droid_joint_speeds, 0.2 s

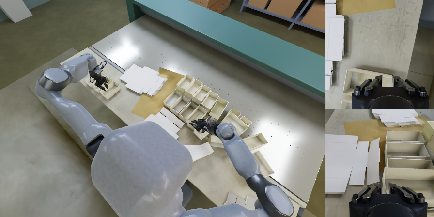R joints 18 51 -67 89 52 -22 -36, 509 69 95, 7 69 -72, 100 -2 8, 19. L joints 64 21 7 -67 -30 -27 58, 283 723 128, 9 -9 -99, -98 -21 -6, 24. Camera 14 -103 1092, 39 34 -86, 67 -75 0

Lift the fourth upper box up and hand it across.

[0.12, 0.02, -0.18, 0.00, 0.12, 0.06, 0.07, 0.99, -0.26, 0.14, -0.02, -0.61, -0.52, 0.93, 0.03, 0.72]
